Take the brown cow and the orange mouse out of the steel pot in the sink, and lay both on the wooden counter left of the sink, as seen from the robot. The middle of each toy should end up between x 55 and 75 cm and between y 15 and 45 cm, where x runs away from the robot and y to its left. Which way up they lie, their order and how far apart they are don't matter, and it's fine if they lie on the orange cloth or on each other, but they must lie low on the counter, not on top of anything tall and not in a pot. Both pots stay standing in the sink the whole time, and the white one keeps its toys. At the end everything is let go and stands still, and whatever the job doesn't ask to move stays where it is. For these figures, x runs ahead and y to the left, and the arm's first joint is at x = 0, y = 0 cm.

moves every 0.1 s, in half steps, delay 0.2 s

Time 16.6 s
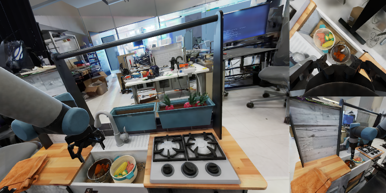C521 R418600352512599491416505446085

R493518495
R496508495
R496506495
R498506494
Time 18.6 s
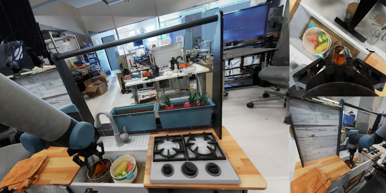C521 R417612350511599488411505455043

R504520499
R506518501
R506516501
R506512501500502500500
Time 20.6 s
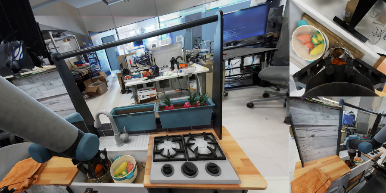C521 R418622348511599487410504457043

R505506503
R504506502
R504504502
R504502502
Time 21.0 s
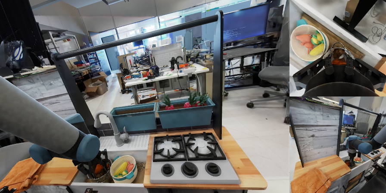C521 R418623348511599487410504457043

hold
R504498502
R504498502
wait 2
R501498502500500500460
R501498502500500500460
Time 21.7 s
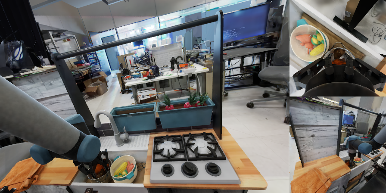C521 R419624348511599488410504457043

R500498500500500500460
R500498500500500500474
R497498500500500500478
R497498500500500500478
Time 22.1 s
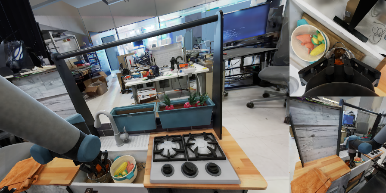C521 R419624348511599488410505457023

R492458509500500500478
R475366526
R457284533
R454290525
R471384509
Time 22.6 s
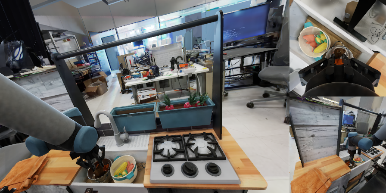C521 R417611351511599487410504457022

R488466502
hold
hold
hold
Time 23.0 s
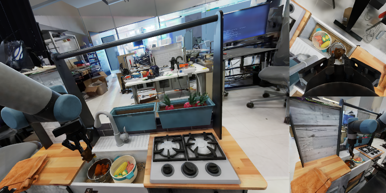C521 R413590353511599488410505457023

R467502514
R388512543
R285524569
R212532569
R299524539
R321522518
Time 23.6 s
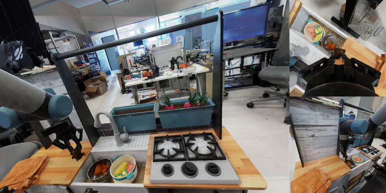C521 R389593361511599488410505457023

R373518506
R392516504
R469508497
R497504497
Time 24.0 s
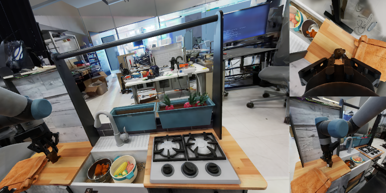C521 R357596365511599488410505457023

R499504498
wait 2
R500504500
R500506500
R500508500
R500508500
R500506500
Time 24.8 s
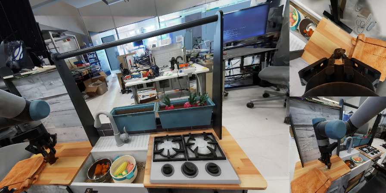C521 R355597365511599488410505457022

R500506500
R500506500
R500508500
R500508500
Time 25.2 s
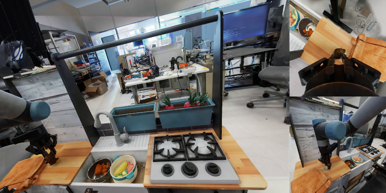C521 R355597365511599488410505457022

R500508500
R498506501
R500504503
hold
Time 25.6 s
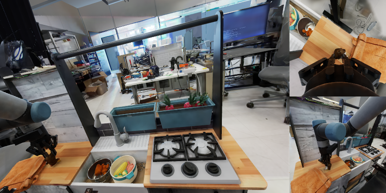C521 R355599365511599487410505457022

hold
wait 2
R500500500500500500540
R500498500500500500540
R500498500500500500540
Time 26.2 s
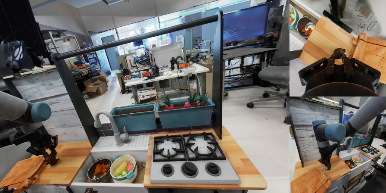C521 R355599365511599487410505457022

R500498500500500500538
R500498500500500500527
R500498500500500500515
hold
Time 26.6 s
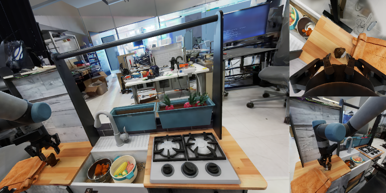C521 R355599365511599487410505457055

hold
hold
R522462492
R562394472
R579368461
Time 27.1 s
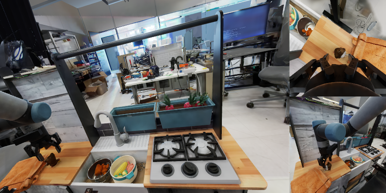C521 R355599365511599487410505457070

R554410471
R519472492
hold
hold
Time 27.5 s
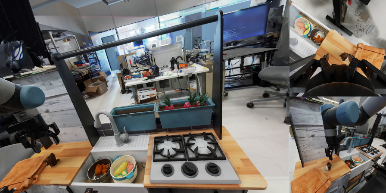C521 R365582360511599487410504457070

hold
R524512501503502500500
R585544502504504499500
R659582498509506498500
R716610485510508497500
R728612465512508495500
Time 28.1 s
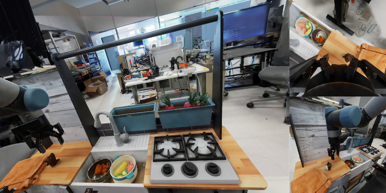C521 R369584360511599489409505458070

R701596451509508495500
R635564456505506496500
R564532473
R515512490
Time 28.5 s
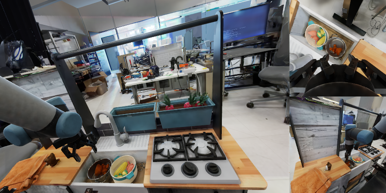C521 R408602356513599496408510463070

R499506496
R499506496
R500506497
R499504498
hold
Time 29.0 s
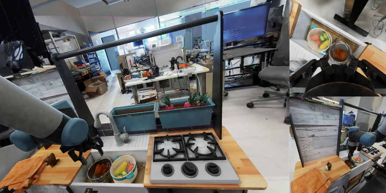C521 R416605353513599496407511464070

hold
hold
R502512499500500500460
R503524497500502500460
R503534497500502500460
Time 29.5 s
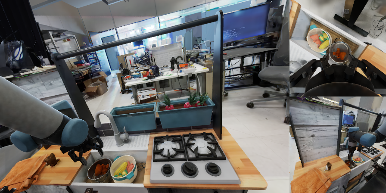C521 R416606353513599496407511464070

R504532499502504499473
R506532501503502500487
R506532501
R506532501501502502500
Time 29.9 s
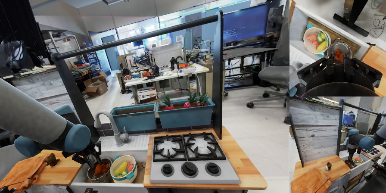C521 R416611352513599495407511465027

R506532501
R506532501
R506532501500502500500
R506528501
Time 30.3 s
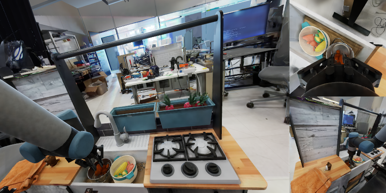C521 R417617352513599496406511467026

R507526502
R506522501503502500500
R504520502
R504516502
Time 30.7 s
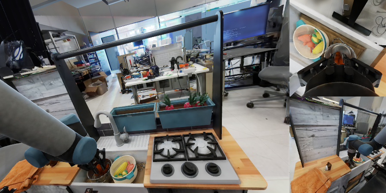C521 R417623352513599496406511467026

R504516502
R504516502
R504514502
R503512503
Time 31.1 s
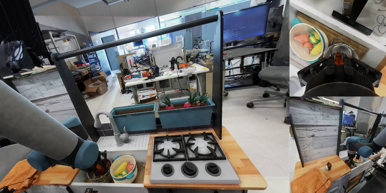C521 R418626352513599497406511468026

R503510503
R501510502
R503510500
R504508502
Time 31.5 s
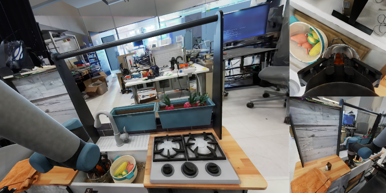C521 R418628352513599496406511468026

R503508503
R503506503
R501506502
R501504502
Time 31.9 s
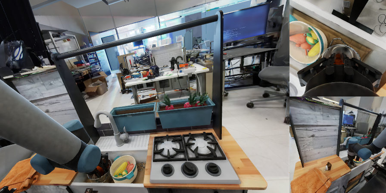C521 R418630352513599496406511468026

R501504502
R503504503
R503506503
R503506503
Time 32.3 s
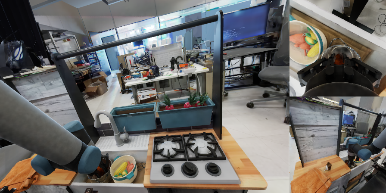C521 R419630351513599496406511468026

R501506502
R503504503
R503504503
R503504503
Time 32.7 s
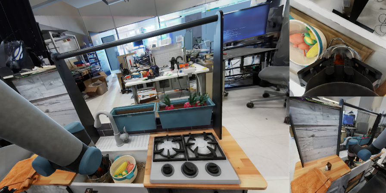C521 R419632351513599496406511468026

R501504502
hold
hold
R501500504
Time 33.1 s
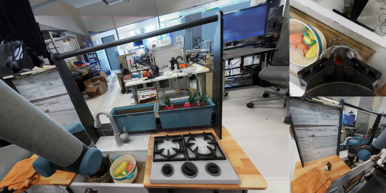C521 R419632351513599496406511468026

hold
hold
R500498500498500501474
R500498500500500500474
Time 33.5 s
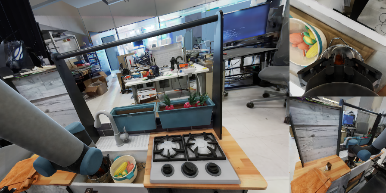C521 R419632352513599497406511468026

R500498500500500500477
R501496502500500500490
R500498500500500500490
R500498500500500500490
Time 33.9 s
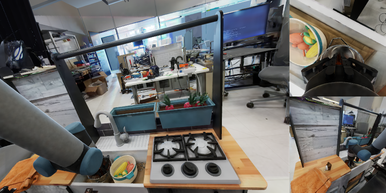C521 R419632352513599497406511468010

hold
R502476499
R506424498
R510360490
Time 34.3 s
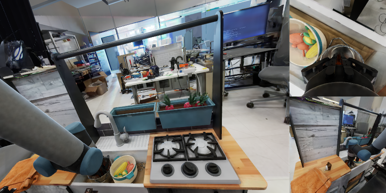C521 R419632352513599496406511468010

R509324477
R506330469
R503380472
R501442486
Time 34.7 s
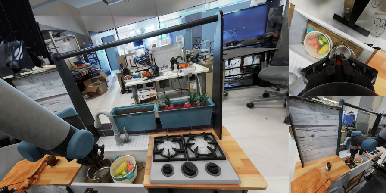C521 R420613350513599496406511468010

R501484494
hold
hold
hold
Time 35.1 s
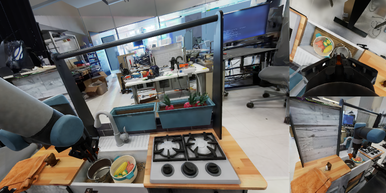C521 R420598347513599497406511468010

hold
R456508516
R355522547
R256536566
R263536553
R366524523
R460512505
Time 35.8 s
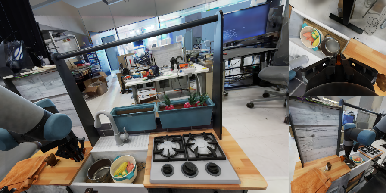C521 R394601354513599497406511468010

R499506498
R499506498
R499506498
R499506498
R499504498
hold
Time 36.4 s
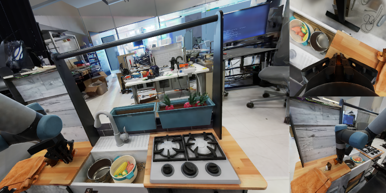C521 R383603356513599497406511468010

R499504498
R499504498
R500506500
R500506500
R500506500
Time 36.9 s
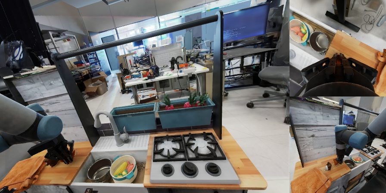C521 R383604356513599497406511468010

R498506501
R498506501
R498506501
R501504502
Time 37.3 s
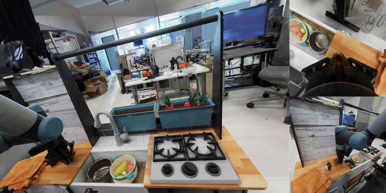C521 R383605356513599496406511468010

R501504502
R501504502
hold
hold
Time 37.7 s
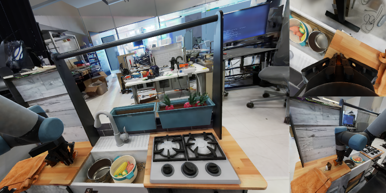C521 R383606356513599496406511468010

hold
hold
R501500502500500500540
R500498500500500500540
R500498500500500500540
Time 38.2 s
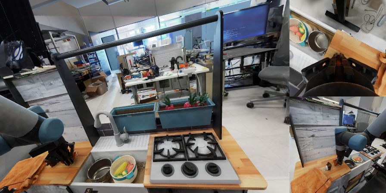C521 R383606356513599496406511468010

R500498500500500500529
R500498500500500500517
R500498500500500500506
hold
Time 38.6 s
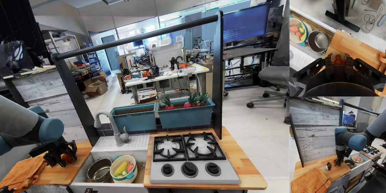C521 R383606356513599496406511468048

hold
R493464495
R479386481
R467320460
R467330457
